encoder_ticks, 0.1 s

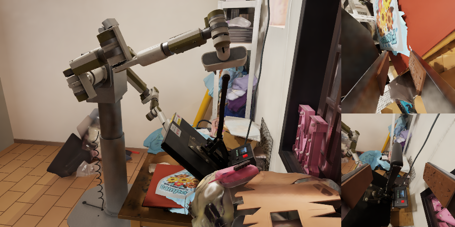R joints 22 55 -20 -28 -106 93, 641 -423 709, 15 89 -43, 98 -6 21, 75. L joints 50 76 -93 2 36 37, 432 -114 183, 48 -68 -54, -31 45 -84, 29. Camera 532 -1494 905, -10 93 -34, 99 10 0
2303,2671,1825,1730,848,3107,75,2617,2918,994,2073,2455,2474,29

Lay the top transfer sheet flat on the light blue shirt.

done
